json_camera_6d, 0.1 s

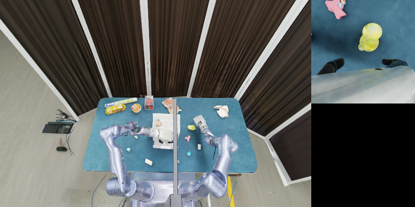R 354 187 1467, 1 55 84, -33 -79 52, 72, tips -5 82 130, -13 140 140, -22 85 85, -38 77 76, -54 79 68. L 72 285 1260, 0 69 72, 100 0 0, 34, tips -6 91 115, 9 121 141, 19 82 84, 31 76 70, 49 80 63. Camera 1411, -1 -54 -84
{"right": {"position": [0.354, 0.187, 1.467], "rotation": [-0.943, 0.283, -0.174, -0.333, -0.787, 0.519], "gripper": 0.072, "thumb": [-0.005, 0.082, 0.130], "index": [-0.013, 0.140, 0.140], "middle": [-0.022, 0.085, 0.085], "ring": [-0.038, 0.077, 0.076], "little": [-0.054, 0.079, 0.068]}, "left": {"position": [0.072, 0.285, 1.260], "rotation": [-0.004, -0.724, 0.690, 1.000, -0.005, 0.001], "gripper": 0.034, "thumb": [-0.006, 0.091, 0.115], "index": [0.009, 0.121, 0.141], "middle": [0.019, 0.082, 0.084], "ring": [0.031, 0.076, 0.070], "little": [0.049, 0.080, 0.063]}}

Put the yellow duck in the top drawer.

{"right": {"position": [0.345, 0.189, 1.472], "rotation": [-0.944, 0.305, -0.127, -0.326, -0.791, 0.518], "gripper": 0.070, "thumb": [-0.005, 0.082, 0.130], "index": [-0.013, 0.140, 0.140], "middle": [-0.022, 0.085, 0.085], "ring": [-0.038, 0.077, 0.076], "little": [-0.054, 0.079, 0.068]}, "left": {"position": [0.068, 0.278, 1.252], "rotation": [-0.039, -0.728, 0.684, 0.999, -0.040, 0.015], "gripper": 0.044, "thumb": [-0.006, 0.091, 0.116], "index": [0.008, 0.122, 0.141], "middle": [0.019, 0.082, 0.084], "ring": [0.031, 0.076, 0.070], "little": [0.049, 0.080, 0.063]}}
